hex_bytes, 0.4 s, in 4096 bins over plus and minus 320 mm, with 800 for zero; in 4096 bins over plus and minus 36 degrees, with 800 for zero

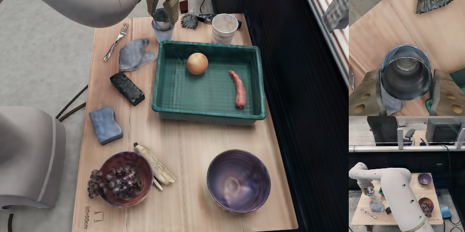R -37 613 694, 0 100 0, 86 0 -51, 74. Camera 724, 0 89 45, 100 0 0

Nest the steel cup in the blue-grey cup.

800800803800800800BCE
